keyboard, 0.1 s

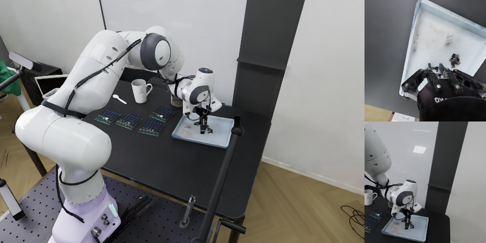R 94 846 970, 0 100 -1, 1 1 100, 31. Camera 862, -1 63 78, 100 1 0

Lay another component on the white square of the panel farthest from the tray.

> a1 r1 s1 x3
